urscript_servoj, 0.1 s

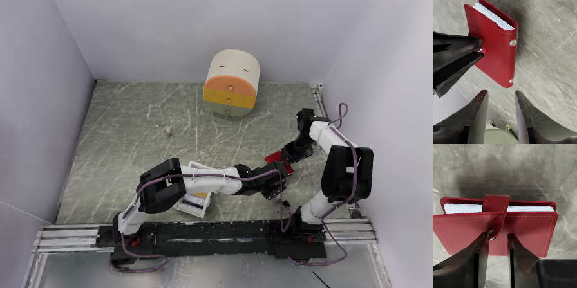R joints -4 94 60 -56 -1 61, 265 -294 55, 2 1 -100, -91 -41 -2, 19. L joints -76 121 90 -16 -9 82, 195 -219 96, 31 -62 -72, -32 65 -69, 24. Camera -175 35 938, 51 -5 -86, -3 -100 4
servoj([-0.0777, 1.6444, 1.0544, -0.9701, -0.0121, 1.0725]) # right
rq_move(201) # right
servoj([-1.3251, 2.1168, 1.5733, -0.2730, -0.1519, 1.4278]) # left
rq_move(190) # left

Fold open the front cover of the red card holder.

servoj([-0.1200, 1.6700, 1.0524, -0.9533, -0.0037, 1.0022]) # right
rq_move(255) # right
servoj([-1.3038, 2.2336, 1.7079, -0.3263, -0.1237, 1.4431]) # left
rq_move(255) # left
